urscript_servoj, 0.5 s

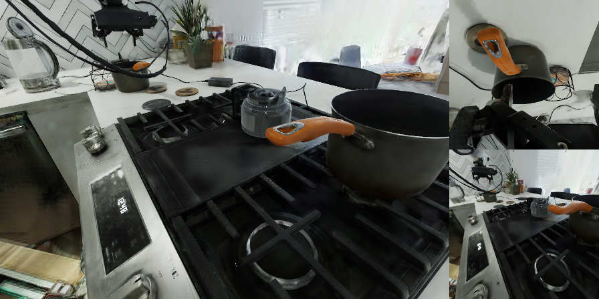R joints -2 6 -14 -106 44 124 -79, 670 -62 217, 42 45 -79, -67 74 6, 84. Camera -46 -639 309, 80 25 -54, 26 -96 -5
servoj([-0.0304, 0.0984, -0.2449, -1.8486, 0.7692, 2.1611, -1.3702])
rq_move(2)

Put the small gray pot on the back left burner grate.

servoj([-0.1366, 0.3574, -0.2419, -1.5302, 0.9111, 1.9656, -1.6287])
